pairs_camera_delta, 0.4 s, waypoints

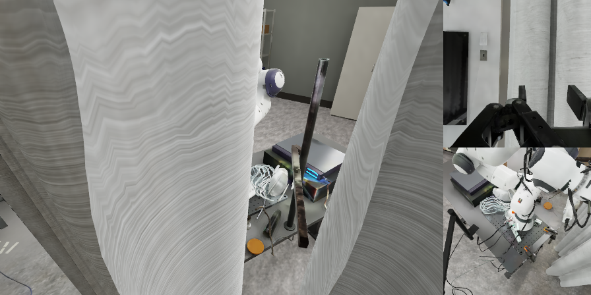R -310 -119 603, -53 70 -48, 83 32 -46, 50. Camera 805, 0 -86 -52

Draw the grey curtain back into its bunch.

position x=-5 y=+14 z=+18 rotation rx=+0.1 ry=+1.6 rz=-2.0 grip=+38
